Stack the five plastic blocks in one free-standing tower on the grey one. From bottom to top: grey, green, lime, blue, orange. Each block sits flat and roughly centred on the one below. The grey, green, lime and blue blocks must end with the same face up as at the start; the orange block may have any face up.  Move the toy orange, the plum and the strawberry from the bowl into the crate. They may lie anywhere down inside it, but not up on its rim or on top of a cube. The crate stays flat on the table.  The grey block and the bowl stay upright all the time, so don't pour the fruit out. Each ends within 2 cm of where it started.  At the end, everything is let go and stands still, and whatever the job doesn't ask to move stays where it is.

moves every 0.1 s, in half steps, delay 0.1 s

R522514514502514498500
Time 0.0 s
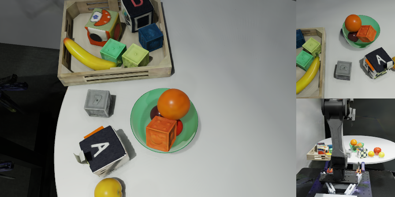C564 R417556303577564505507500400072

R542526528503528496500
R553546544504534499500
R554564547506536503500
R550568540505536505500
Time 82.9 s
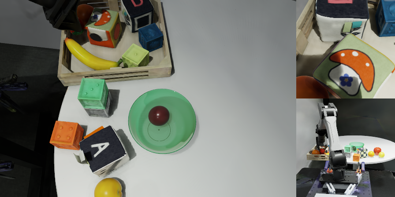C564 R445617364562574528542500409041

R495558495497500506500
R497554495497500506500
R497552495497500506500
R497550495497500506500
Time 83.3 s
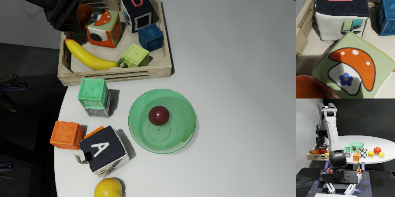C564 R445619364562574528542500409041

R497550495497500506500
R495544495497500506500
R497528495
R500508498
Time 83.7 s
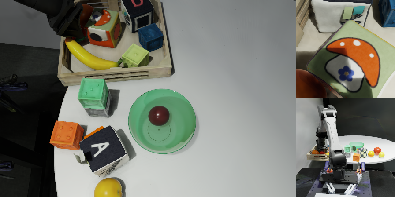C564 R444625363559576527542499409041

R506496501
R506494499
R502496498
hold
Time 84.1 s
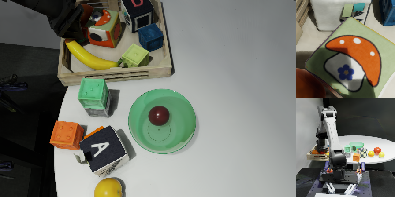C564 R445625363560576527542499409041

hold
hold
R500498500500500500514
R498498500500500500513
R498498500500500500509
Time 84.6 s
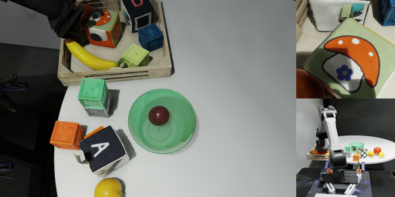C564 R445625363560575527542499409051

hold
hold
hold
hold
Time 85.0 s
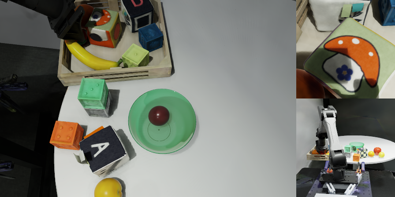C564 R445625363560576527542499409054

hold
R502496500
R502496502
R502496502
R502496502
R502496502
R502496502
R502496502
R502496502
R502496500
R502496500
R502496502
R502496500
R502496500
R502496500
R502496502
R502496502
R502496500
R502496502
R502496500
R490452498
R476410496
R490392466506512499500
R510398435510526500500
R522446415509528508500
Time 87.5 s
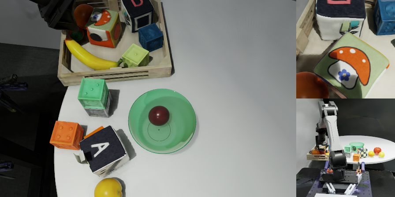C564 R444611362562573528541500409054

R527492399505528515500
R526514405503524519500
R523512421505520517500
R527504432506516513500
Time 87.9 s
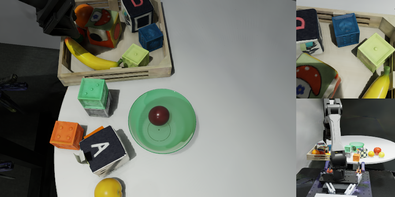C564 R451603346566573521526504404054

R532502435508516512500
R519516453506512513500
R520524449506512513500
R520532447505514515500
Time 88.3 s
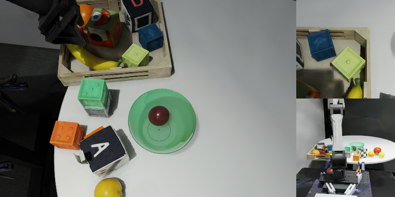C564 R458596336568571518518507402054

R528532438505516515500
R522532445506514513500
R527532440506514511500
R529536440506514511500
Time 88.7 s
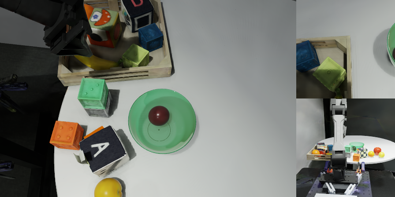C564 R464594326569571514510510401054

R538538436508516512500
R529540444506514511500
R525546442506516511500
R527552442508516512500
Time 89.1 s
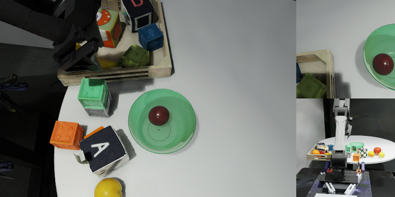C564 R471593316570570510503512401054

R531556443508514512500
R527558444508514512500
R519558451508512514500
R512556466508510512500
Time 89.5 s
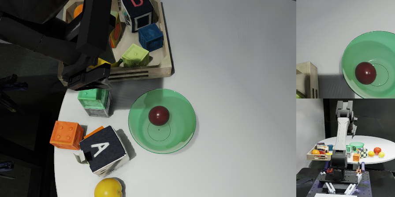C564 R477594306571570507495514401054

R511554476506508511500
R506554481506506511500
R508552481506506511500
R505552483506506511500
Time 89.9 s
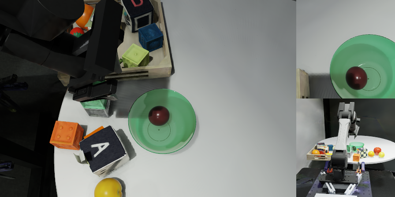C564 R480595302571570505492516402054

R503554482504506511500
R501554482504506511500
R501554484504506511500
R501552486504506511500
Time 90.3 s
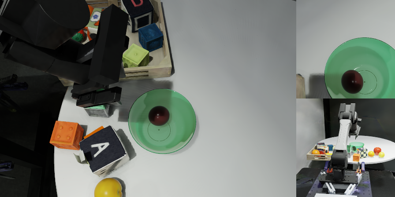C564 R482596299571570504490516402054

R498550489504504511500
R495550493504504511500
R495550495504502511500
R494550497504502511500
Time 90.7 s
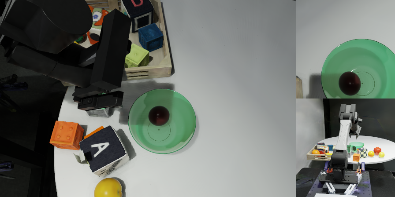C564 R483596298571570504489517402054

R494550497504502511500
R492546497504502509500
R492530499503502507500
R496512499
